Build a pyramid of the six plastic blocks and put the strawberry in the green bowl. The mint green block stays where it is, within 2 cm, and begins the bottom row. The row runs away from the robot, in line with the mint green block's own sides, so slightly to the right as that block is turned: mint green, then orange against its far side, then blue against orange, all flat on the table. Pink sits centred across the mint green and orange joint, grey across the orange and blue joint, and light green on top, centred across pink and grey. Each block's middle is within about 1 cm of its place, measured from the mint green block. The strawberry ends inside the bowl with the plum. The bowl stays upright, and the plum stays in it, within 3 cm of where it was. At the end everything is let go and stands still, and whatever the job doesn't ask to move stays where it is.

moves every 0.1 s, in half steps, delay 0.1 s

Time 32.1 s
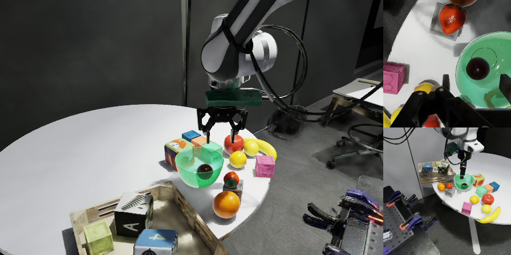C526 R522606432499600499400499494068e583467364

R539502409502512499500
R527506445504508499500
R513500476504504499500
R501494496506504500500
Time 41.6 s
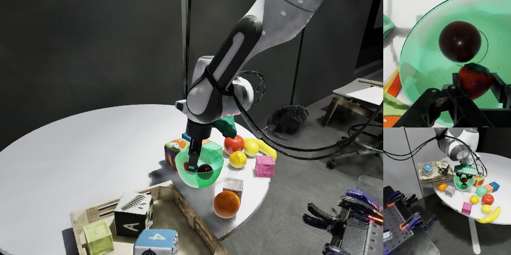C526 R500631438483599500493498400045e575487386

hold
hold
hold
R503498497
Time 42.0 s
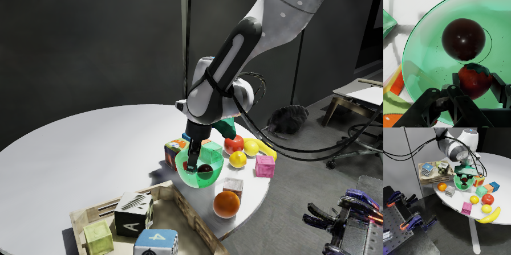C526 R499631439482598501493500400045e575488386

R503498497
R503498497
R505498497
R504498499
R504498499
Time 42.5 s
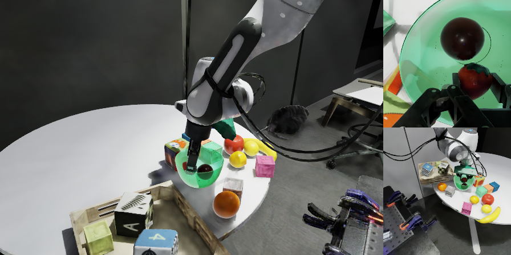C526 R499631439482598501493500400045e575488386

R504496501
R504496501
R504496501500498500514
R504496501500498500511
R502496501500498500511
R502496501
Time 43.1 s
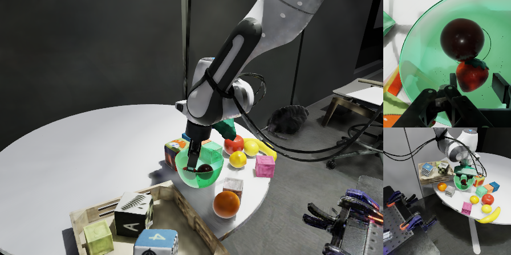C526 R499631439482598501493500400054e575488386

R509482496
R516470494
R523432492
R527400491
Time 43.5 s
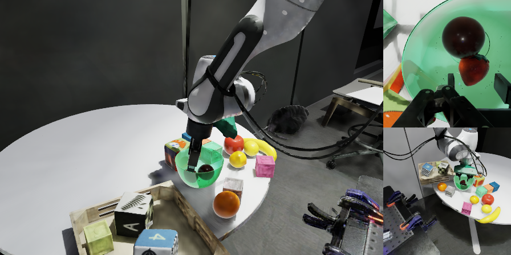C526 R500629439482598502494500400056e576486385

R528386489501524502500
R529384485503550503500
R539416463505578505500
R545446440508596508500
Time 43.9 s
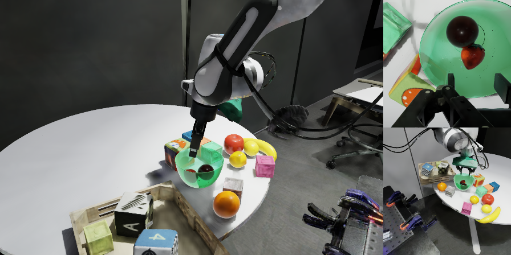C526 R502614440481598507481504402056e581476378

R550474422511604511500
R556488418513608512500
R558494418513610514500
R558494425515612514500
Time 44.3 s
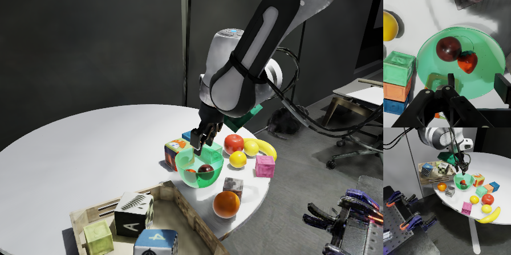C526 R511609429485596525430508429056e579468359

R555496428515612514500
R553498434517612515500
R547506440519614514500
R545516448520614512500
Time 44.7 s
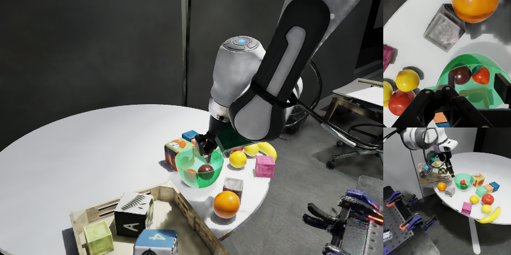C526 R519609418495594535405506470056e576467340

R538534459520598510500
R532546467519580507500
R521548483515552504500
R513544497510532501500
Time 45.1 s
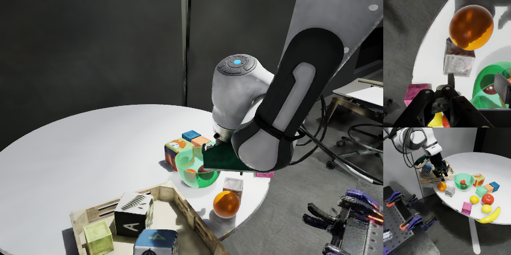C526 R527614409508591540401501516056e572472323

R501530504506518500500
R491518504502510501500
R482510504501506502500
R479508501499506504500
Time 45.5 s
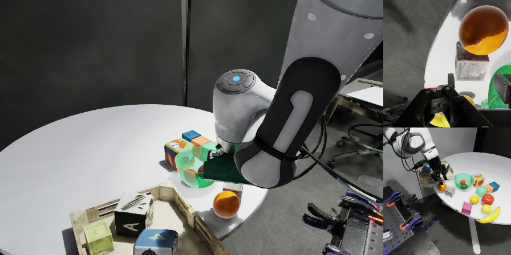C526 R531617409512590543403502524056e569477318

R477508500499506504500
R477508500499506504500
R479508502
R484506504
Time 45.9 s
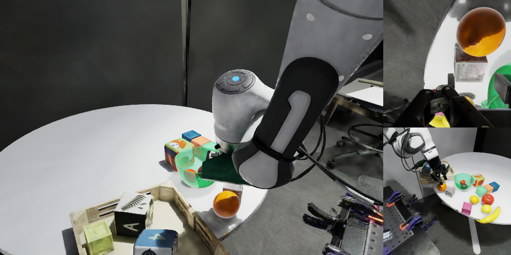C526 R529618408511590542403500525056e569477318

R491504504
R497502503
hold
hold
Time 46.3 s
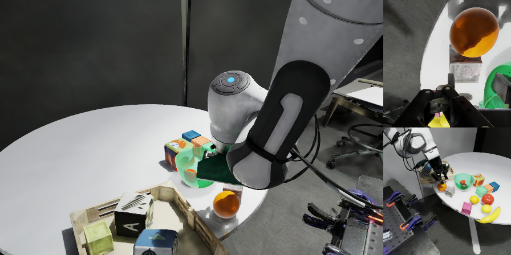C526 R527618409511590543404500526056e568478318

hold
hold
hold
hold
R501510504500498500516
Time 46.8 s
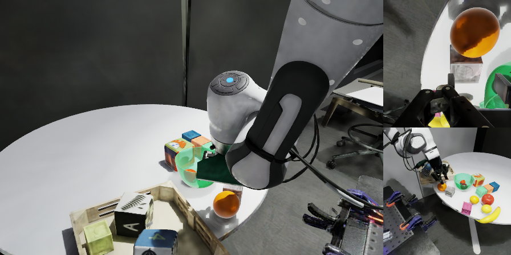C526 R528618409512590542404500527056e567479319

R499520512500498500516
R501546525500498500513
R504566540
R504572547
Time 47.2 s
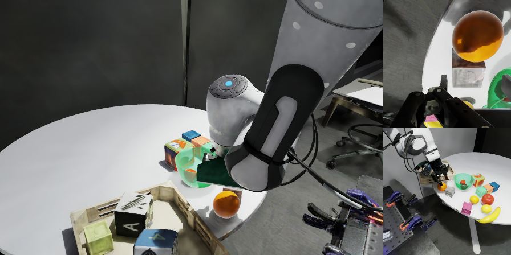C526 R528622409513590541404501528072e565480321

R506570547504494501500
R505554536504494501500
R501538525504492501500
R496520515504492501500
